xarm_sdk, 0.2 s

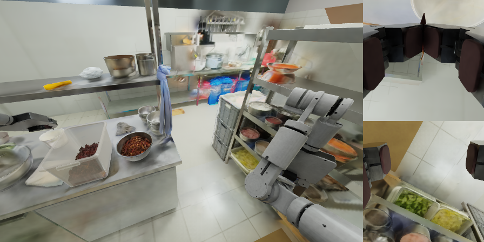R 360 -452 60, 1 -1 -100, 66 75 0, 101. L 732 905 164, 70 27 -66, -42 91 -7, 14. Base. Camera 54 -1 682, 82 1 -58, 0 -100 -1
right.set_servo_cartesian([359.8, -451.6, 59.7, -179.8, 0.7, 138.4])
right.set_gripper_position(850)
left.set_servo_cartesian([732.5, 905.2, 163.7, -174.1, 48.4, -150.8])
left.set_gripper_position(114)
base.move(0.0, 0.0, 0.0)

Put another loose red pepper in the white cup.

right.set_servo_cartesian([359.8, -451.7, 59.8, -179.8, 0.7, 138.3])
left.set_servo_cartesian([751.2, 940.1, 114.8, -176.6, 49.3, -151.0])
left.set_gripper_position(111)
